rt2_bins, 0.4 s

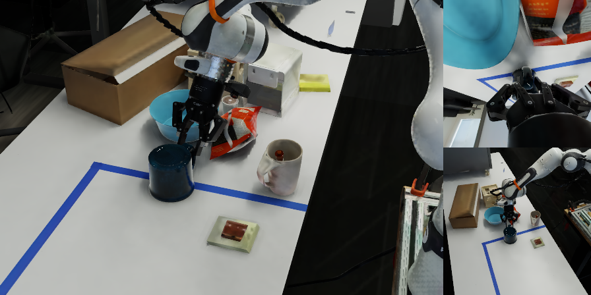R 561 -302 70, 17 53 -83, -95 31 0, 42. Camera 170 766 920, 23 -77 -60, -96 -28 0

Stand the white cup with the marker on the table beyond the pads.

0 128 128 128 128 128 128 122
